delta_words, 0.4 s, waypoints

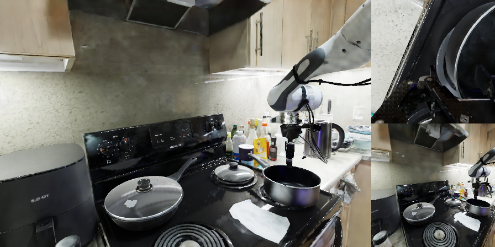R 423 321 728, -8 99 -15, -46 -17 -87, 54. Camera 409, -1 17 99, 100 6 0

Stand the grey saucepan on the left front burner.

R left 1 down 24 near 6 tipaway 0 close 1
